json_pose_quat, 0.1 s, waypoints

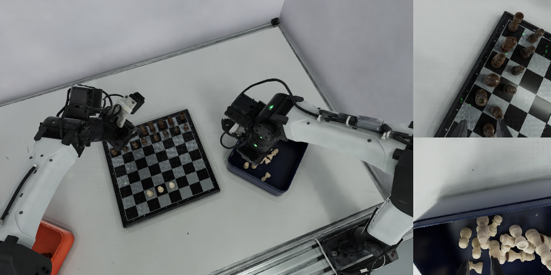R 311 -218 71, 4 2 -100, 48 -88 0, 20. L 494 73 88, 24 -48 -84, -88 -47 2, 27. Camera 127 -12 771, 36 -14 -92, -36 -93 0
{"right": {"position": [0.311, -0.218, 0.071], "rotation": [0.007, -0.969, -0.246, -0.022], "gripper": 0.020}, "left": {"position": [0.494, 0.073, 0.088], "rotation": [0.153, 0.824, -0.491, 0.236], "gripper": 0.027}}

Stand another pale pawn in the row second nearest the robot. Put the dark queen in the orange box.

{"right": {"position": [0.307, -0.223, 0.073], "rotation": [0.007, -0.969, -0.247, -0.021]}, "left": {"position": [0.497, 0.066, 0.096], "rotation": [0.149, 0.819, -0.494, 0.252], "gripper": 0.028}}
